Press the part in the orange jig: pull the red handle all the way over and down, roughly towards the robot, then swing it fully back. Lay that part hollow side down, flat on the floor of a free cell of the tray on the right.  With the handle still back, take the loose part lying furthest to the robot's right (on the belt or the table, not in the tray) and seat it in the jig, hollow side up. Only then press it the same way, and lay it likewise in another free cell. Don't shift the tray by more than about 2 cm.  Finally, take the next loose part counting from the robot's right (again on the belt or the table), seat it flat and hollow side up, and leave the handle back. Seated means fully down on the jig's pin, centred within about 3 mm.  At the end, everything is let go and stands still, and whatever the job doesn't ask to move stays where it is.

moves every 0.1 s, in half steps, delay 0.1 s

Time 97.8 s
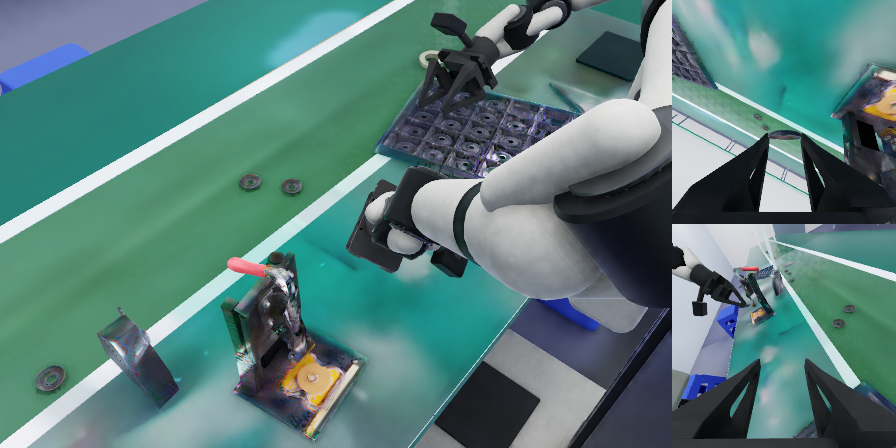C547 R534639449429529436446537576054e647582473 L509645393487585551462544418038e535548305

R438478472443526537500 L491458619518498453490
R438478472443524537500 L487458620521498448490
R439480470443524537500 L486456622524500445490
R439476467450520532500 L484456620524500448490
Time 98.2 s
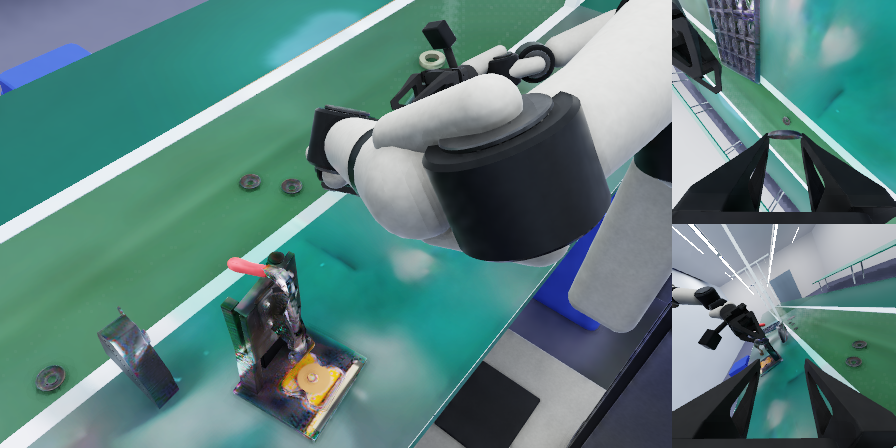C547 R521634445416484448448552568054e642602470 L503635417514576564485565426038e520554316

R438474466459516527500 L488458616523500446490
R445474476479508516500 L510476589514502466490
R453478482492504506500 L527494558503504486490
R475492494 L530502527500504494490
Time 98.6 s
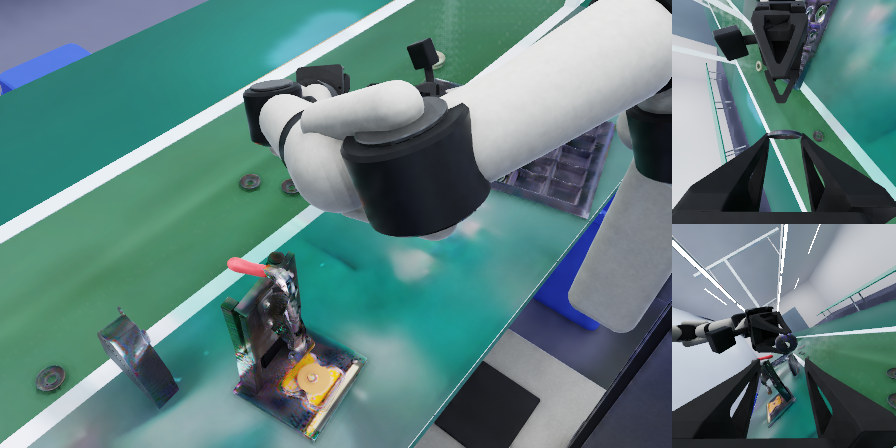C547 R511630438416465458446558561054e636616465 L502629435530562572504575434038e511562327

R489496500 L513500510
L506500500
R499504501 L507500499
L506500500
L508498500
